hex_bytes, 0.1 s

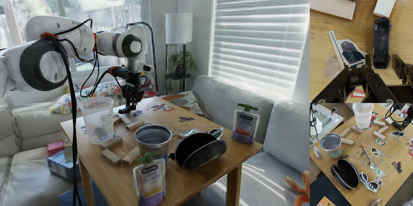R -122 375 875, -13 98 -13, -69 0 72, 40. Camera 398, -1 38 92, 100 3 0

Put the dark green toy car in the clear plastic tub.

7FF7FE8178008008008BA
